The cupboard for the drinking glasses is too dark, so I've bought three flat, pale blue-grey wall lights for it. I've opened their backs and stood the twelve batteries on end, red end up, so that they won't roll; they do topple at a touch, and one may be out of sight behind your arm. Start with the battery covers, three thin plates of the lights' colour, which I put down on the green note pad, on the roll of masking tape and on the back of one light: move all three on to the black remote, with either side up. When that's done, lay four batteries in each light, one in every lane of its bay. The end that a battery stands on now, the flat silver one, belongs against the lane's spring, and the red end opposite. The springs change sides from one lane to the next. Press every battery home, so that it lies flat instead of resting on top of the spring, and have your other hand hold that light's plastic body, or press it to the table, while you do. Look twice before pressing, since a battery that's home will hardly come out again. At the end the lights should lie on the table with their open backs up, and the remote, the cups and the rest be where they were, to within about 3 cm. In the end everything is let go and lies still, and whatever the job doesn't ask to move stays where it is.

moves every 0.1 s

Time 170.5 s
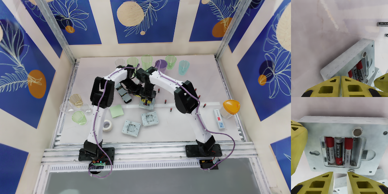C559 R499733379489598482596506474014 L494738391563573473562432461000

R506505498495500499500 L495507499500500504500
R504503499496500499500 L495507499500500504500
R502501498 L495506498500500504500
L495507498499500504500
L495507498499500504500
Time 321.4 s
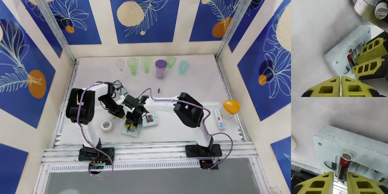C559 R471736338458587473590539484014 L465732348554574460560433456000

R500480500503502499500 L509498494
R501481498507505498500 L510501493500500499500
R502481499512508497500 L511504494
R503482500517511496500 L510506497
R506483501519514495500 L510506500501499497500
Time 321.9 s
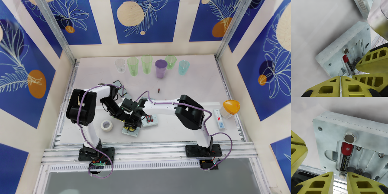C559 R471735333461590481592536483014 L467734344552574457560433457000

R506485507516512497500 L509503503502498497500
R505488511516513498500 L508501504502498496500
R504490514518513499500 L507500503501498497500
R504491512517512499500 L507499503501499496500
R501490510515510501500 L507499502501499496500
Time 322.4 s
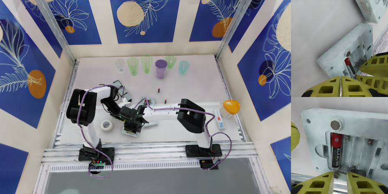C559 R472737332466594497592533478014 L467735345552574459560433456000

R502489511511508502500 L507498502501499496500
R503489512509506502500 L506498502500499497500
R504490512507504501500 L504498501
R504490511507504501500 L503499501
R504490511506503501500
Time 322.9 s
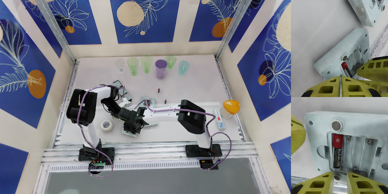C559 R472737333466594502591534476014 L469734345555573459559432456000

R504489510506503501500
R503490509505502501500
R502490506504501502500
R500492504
R500496502
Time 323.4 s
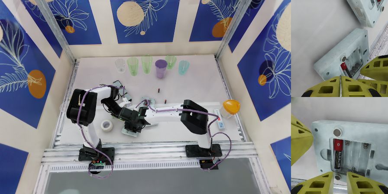C559 R473734335465593508590536476014 L469734345555573459559432457000

R498498501
hold
hold
R498502502499500500494 L498502501
R498504503500500500494 L497505502499501502500
R496506503 L497507502
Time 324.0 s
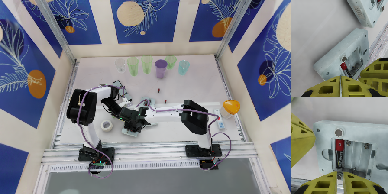C559 R473734335465593508590536476006 L469734345555573459559431457000

R494507502 L497509502
R495509501 L496511502
R496510501 L496513503501502503500
R497512501 L495513503501502503500
R498513501 L493514503502503504500
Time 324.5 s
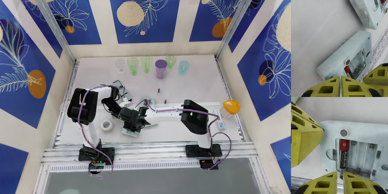C559 R471733335463592509589538476006 L469736346555573459559432456000

R499515501 L492514502501503505500
R501517500498500497500 L491514501502503505500
R504521499498500496500 L491512500501503505500
R507525498497500494500 L492511499501503505500
R513534496496500491500 L492510498500503504500
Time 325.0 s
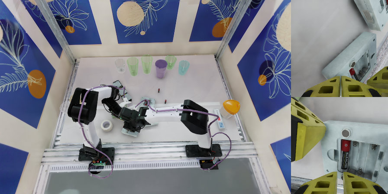C559 R471734335462592509589539476006 L469737347554574460559433455000

R518540494495500488500 L493510498500502504500
R521543493495500486500 L493509498499502504500
R522541493495500486500 L493509498499502504500
R519534494496500488500 L493509497499502504500
R519534494496500488500 L493508497499502504500
R515529496496500490500 L493508497499502504500
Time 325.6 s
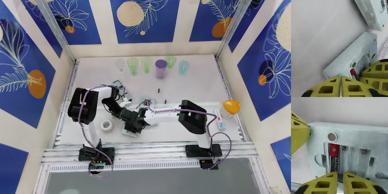C559 R473738335466594508591535476006 L469738347554575461559433455000

R511525497497500492500 L493508497499502504500
R508521497497500494500 L493508497499502504500
R506517498498500495500 L493508497499502504500
R504515499498500496500 L493508497499502504500
R502513499498500497500 L493508497499502504500
R500511500498500498500 L493508497499502504500
R498508500499500499500 L493508498499502504500
R498508501 L493508497499502504500
R498508501 L493508497499502504500
R498508501 L493508497499502504500
R498508501 L493508497499502504500
R498508500 L493508497499502504500
R498508500 L493508497499502504500
R498508501 L493508497499502504500
R498507501 L493508498499502504500
R498505500 L493508498499502504500
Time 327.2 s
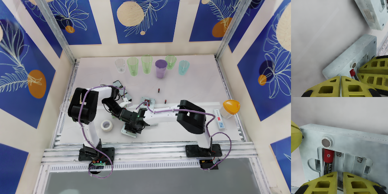C559 R473740335467594508591534476005 L469738347554574460559433455000

R498502500 L494508499500501504500
R498502500 L494508499500501504500
R499502500 L494508498500501504500
R499502500 L494508499500501504500
R499502500 L494508499500501504500
L494508499500501503500
L495507499500501503500
L495507499500501503500
L495507498500501503500
L495507498500501503500
L495507498500501503500
L495507498500501503500
L495507499500501503500
L495507498500501503500
L495507499500501503500
R501498500 L495507499500501503500
R503494499500500499500 L495507499500501503500
R503487499 L495507499500501503500
R502480499 L495507499500501503500
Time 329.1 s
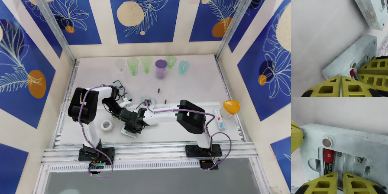C559 R473739335467594507591533476005 L469738347554574460559433455000

R500479500501502503500 L495507498500501503500
R498481500502504507500 L495507498500501503500
R497482501503506510500 L495507499500501503500
R494481501504507513500 L495507499500501503500
R494479502504506512500 L495507499500501503500
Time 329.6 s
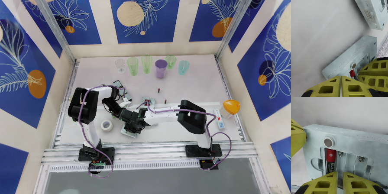C559 R473739335464593508589536472005 L469738347554574460559433455000

R494478503505505510500 L495507499500501503500
R494477503505503509500 L495507499500501503500
R495477503505503508500 L495507499500501503500
R495478503505502508500 L495507499500501503500
R495478503505502507500 L495507499500501503500
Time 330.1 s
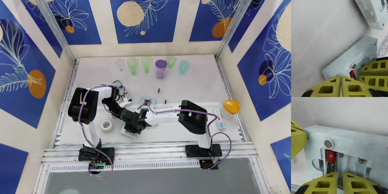C559 R472738335462592510587540470005 L469738347554574460559433455000

R495479503504501507500 L495507499500501503500
R497483501503500505500 L495507499500501503500
R503493497 L495507499500501503500
R507504495499499497500 L495507499500501503500
R508509495498499495500 L495507499500501503500
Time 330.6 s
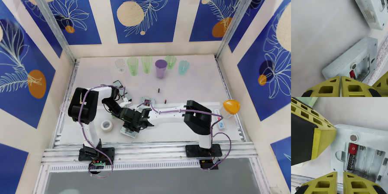C559 R469731337454587515582549471005 L469738347554574460559433455000

R507508496498500496500 L495507499500501503500
R506507497498500496500 L495507499500501503500
R506507497498500496500 L495507499500501503500
R506507497499500496500 L495507499500501503500
R504506498499500497500 L495507499500501503500
R502504498 L495507499500501503500
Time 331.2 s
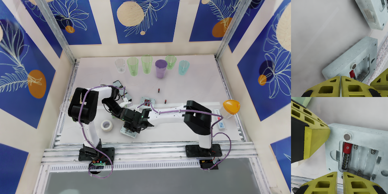C559 R471732336456589514584546470005 L469738347554574460559433455000

R501503499 L495507499500501503500
R500503500 L495507499500501503500
R500502500 L495507499500501503500
R499502500 L495507499500501503500
R499502500 L495507499500501503500
R499502500 L495507499500501503500
R499502501 L495507499500501503500
R499502501 L495507499500501503500
L495507499500501503500
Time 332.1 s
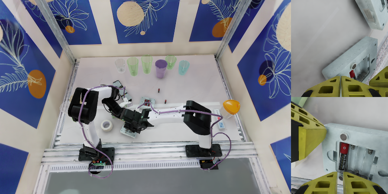C559 R471733336457589514584545470005 L469738347554574460559433455000

L495507499500501503500
L495507499500501503500
R499498501 L495507499500501503500
R499498501 L495507499500501503500
R498500500499500497500 L495507499500501503500
R498501500498501493500 L495507499500501503500
R495502499496502488500 L495507499500501503500
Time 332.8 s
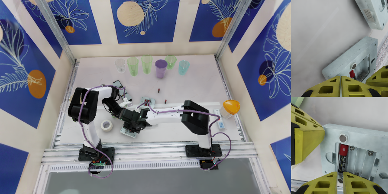C559 R470734336461591513586542469005 L469738347554574460559433455000

R495501498494503485500 L495507499500501503500
R500501497495503486500 L495507499500501503500
R506503495495502485500 L495507499500501503500
R511505494495502485500 L495507498500501503500
R509506495496502488500 L495507499500501503500
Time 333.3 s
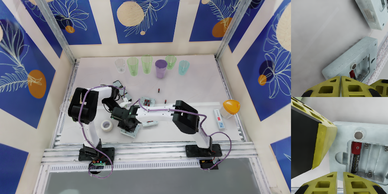C559 R466734336472596509589529466005 L469738347554574460559433455000

R510506496497501492500 L495507499500501503500
R510504496498501494500 L495507499500501503500
R507502497499501496500 L495507499500501503500
R505501498499501497500 L495507499500501503500
R504501498 L495507499500501503500
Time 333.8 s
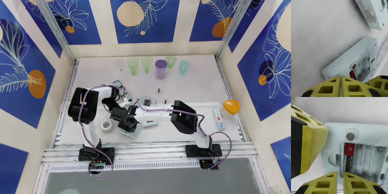C559 R468736336477597508590525464005 L469738347554574460559433455000

R504500498 L495507498500501503500
R504500498 L495507499500501503500
R503500498 L495507499500501503500
L495507499500501503500
L495507499500501503500
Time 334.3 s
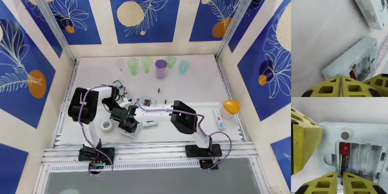C559 R469736335479597508590523464005 L469738347554574460559433455000

L495507499500501503500
L495507499500501503500
L495507499500501503500
L495507499500501503500
R500501500 L495507499500501503500
R501503500 L495507498500501503500
R502505500 L495507499500501503500
R502506500 L495507498500501503500
R504510499500500499500 L495507499500501503500
R506514499499500498500 L495507499500501503500
R512522497499500495500 L495507499500501503500
R517530496498500492500 L495507499500501503500
R516529496498500493500 L495507499500501503500
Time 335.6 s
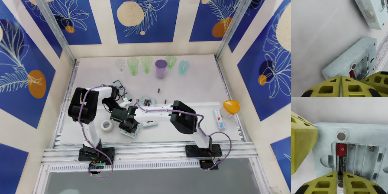C559 R469737335480598507591521464005 L469738347554574460559433455000

R517530496498500492500 L495507499500501503500
R520533495497500491500 L495507499500501503500
R520532495497500491500 L495507499500501503500
R520531495497500491500 L495507499500501503500
R510517498499500496500 L495507499500501503500
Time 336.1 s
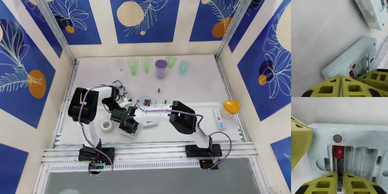C559 R470738335481598507591520464005 L469738347554574460559433455000

R502506500500500500500 L495507499500501503500
R503507500 L495507499500501503500
R503507500 L495507499500502503500
R503507500 L495507499500502503500
R503507500 L495507499500501503500
R503508500 L495507499500501503500
R503508500 L495507499500501503500
R504508500 L495507499500501503500
R504508500 L495507499500501503500
R504507499 L495507499500501503500
R504507499 L495507499500501503500
R504507499 L495507499500501503500
R504507500 L495507499500501503500
R504507500 L495507499500501503500
R504501499 L497504500500501502500
R503494499 L500500500500500500500
R503487499 L499498500
R501480500 L499497500
R501470500 L499490500
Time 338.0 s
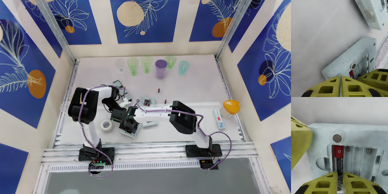C559 R470738335482598507591520464005 L469738347554574460559433455000

R501461500 L499483500
R500465500501492500500 L498474500
R503473500501484499500 L499464501
R504479500502479498500 L488460497500496498500
R503480500501477498500 L477458491501491497500
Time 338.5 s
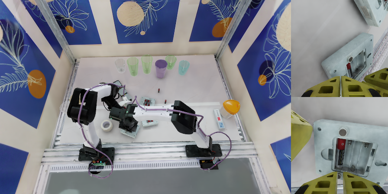C559 R471733334484599506595517475005 L466733347551576460561435455000

R501479501501478499500 L467461486500489497500
R500482501500478500500 L462469481499489497500
R501485500499478499500 L461477477497491497500
R502487501499479499500 L462482476497492496500
R501487502499480499500 L465486477498492496500
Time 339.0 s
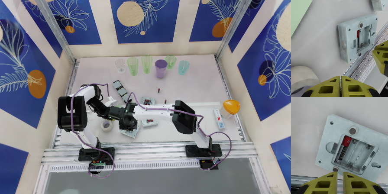C559 R471731334485599505599515500005 L449728343557576469568435466000

R502490503499482498500 L471488480499493496500
R502491503498484498500 L477489482500495496500
R502492503498487499500 L483489485501496496500
R502492502498489499500 L487489486501497496500
R501492503498492500500 L492488488500497497500
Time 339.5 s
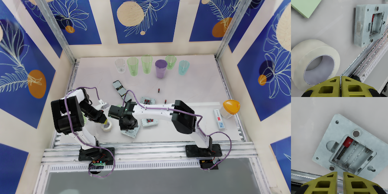C559 R472730334487599504598512516005 L439730339560575473570434471000

R501492503498486499500 L498487490500498497500
R502492504498480498500 L502486491500499497500
R503492504498475497500 L505486492500499496500
R504492504499472496500 L505485493500498496500
R505493503499471496500 L505485493499498496500
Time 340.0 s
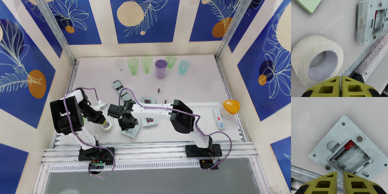C559 R472731334490599503592508539005 L438730339560576473569435470000

R505493503499470496500 L505485493499497496500
R506493503498470496500 L505487494499498497500
R506493504498470496500 L505490496499498497500
R506494504498470496500 L505494498499498497500
R506494503499469496500 L504496500499498497500
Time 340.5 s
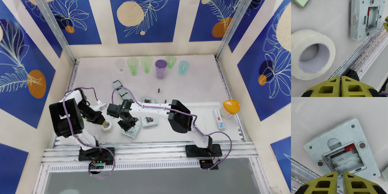C559 R473731335496600502573502568005 L438727337561575473569433471000

R505494503499469496500 L503498501
R505494503499469496500 L502499502
R504494503499470495500 L501500502
R505495503499470495500
R505494503499478496500
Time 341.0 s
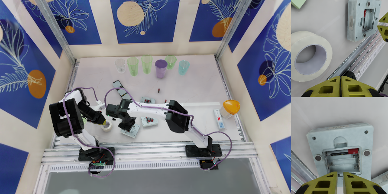C559 R474732335500600501545499589005 L439726337563573474568432472000

R505493503499486497500
R504492503499492499500
R502492504500496500500
R503492504
R503492503
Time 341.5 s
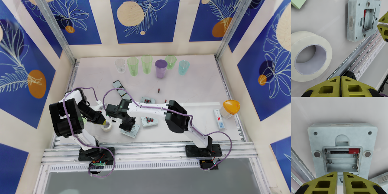C559 R475732334502600501537499593005 L439726337563573474568432472000

R502492503
R501492503
R500493503
R500495502
R500497500
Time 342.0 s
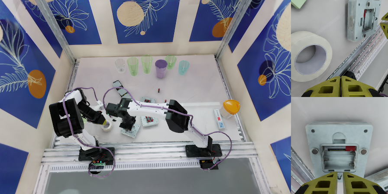C559 R476731335502600501537499593005 L439726337563573474568432472000

R500497500
R499497500
R499497500
R499497500
R499497500
R499498500
R499498500
R499498500
R499498500
R500499500500500500540
R500500500501500500540
R500503499500500500540
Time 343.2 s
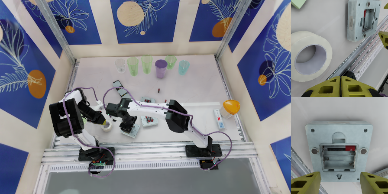C559 R476731335502600501537499593049 L439726337563573474568432472000

R500506499500500500540
R499509499500500500539
R499511499500500501520
R499513499500500501505
R498513499
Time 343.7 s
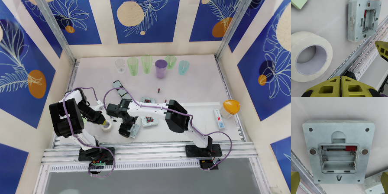C559 R476733335503600500537498593093 L439726337563573474568432472000

R496513500
R496515500
R497517499
R497518499
R496516500
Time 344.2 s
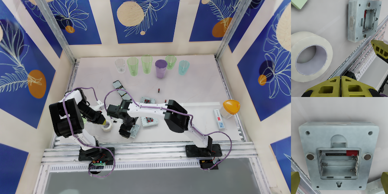C559 R476735335503600501537499593093 L439726337563573474568432472000

R497517500
R497518499
R498519499
R498516499
R498514499
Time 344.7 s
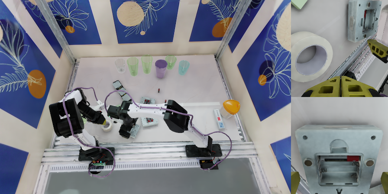C559 R476737335501600501537499593093 L439726337563573474568432472000

R498513499
R499513499
R499513499
R500512499
R500509499
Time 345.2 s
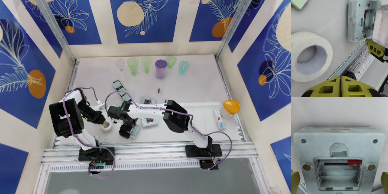C559 R475739335501600501537499593093 L439726337563573474568432472000

R500507499
R500506499
R501505499
R502505499
R502505499
R502505499
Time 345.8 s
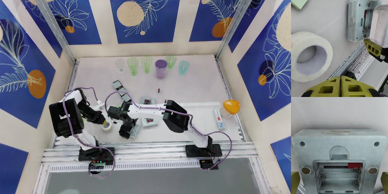C559 R475740335501600501537499593093 L439726337563573474568432472000

R501503499
hold
hold
hold
hold
R500499500500500500480
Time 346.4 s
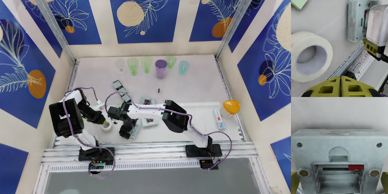C559 R475741335501600501537499593088 L439726337563573474568432472000

R500499500500500500480
R500499500500500500489
R500499500500500499492
R500499500500500500492
R500499500500500500492
R500499500500497500490
R500499500500494500490
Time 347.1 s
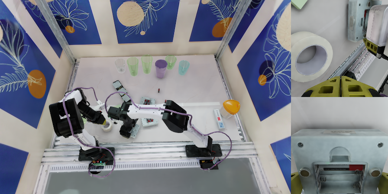C559 R475741335501600501536499593081 L439726337563573474568432472000

R500499500500487500490
R500499500500481500490
R500499500500476500490
R500498500500474500490
R500498500500477500490
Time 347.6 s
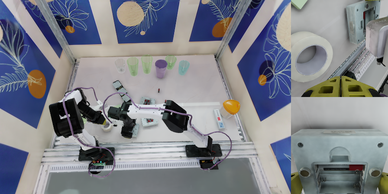C559 R475741335501600501515499599081 L439726337563573474568432472000

R500498500500481500490
R501498500500488500490
R500498500500492500490
R500498499500495500490
R500498499500497500490
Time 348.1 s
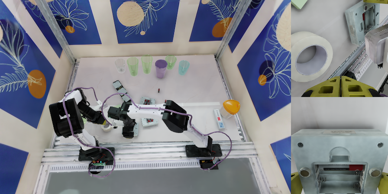C559 R476741335501600501503499600081 L439726337563573474568432472000

R501498500
hold
hold
hold
hold
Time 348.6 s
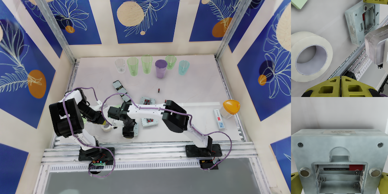C559 R476741335501600501502499600081 L439726337563573474568432472000

hold
hold
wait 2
R500499499500500500514
R500499500500500500513
R500499500500500500510
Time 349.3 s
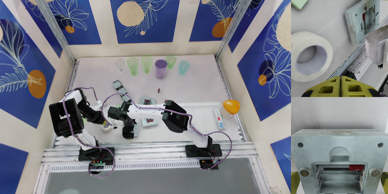C559 R476741335501600501501499600093 L439726337563573474568432472000

hold
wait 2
R500492500
R500485500
R499471500
R497459501
